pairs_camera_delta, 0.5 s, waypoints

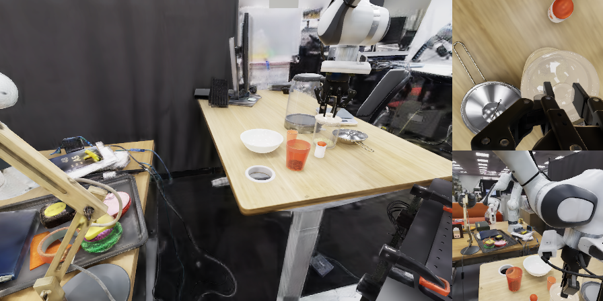R 376 -135 795, -4 92 39, -93 -18 33, 28. Camera 391, -1 -88 -48

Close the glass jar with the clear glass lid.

position x=+2 y=+9 z=+3 rotation rx=+0.0 ry=+0.2 rz=-0.3 grip=-28
